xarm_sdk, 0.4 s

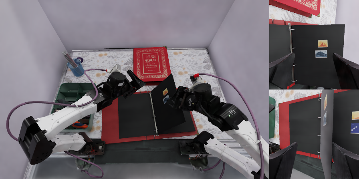R 179 -159 222, 68 41 -61, 9 -87 -48, 66. L 269 17 220, 69 -53 -49, 7 -63 77, 80. Camera -128 21 852, 52 2 -86, 0 -100 -2
right.set_servo_cartesian([179.0, -158.5, 221.9, -141.8, -38.8, -20.5])
right.set_gripper_position(604)
left.set_servo_cartesian([268.9, 17.4, 220.1, 122.5, -23.4, 38.1])
left.set_gripper_position(731)

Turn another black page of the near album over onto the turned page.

right.set_gripper_position(600)
left.set_servo_cartesian([268.2, 17.3, 221.7, 122.4, -23.5, 38.3])
left.set_gripper_position(737)
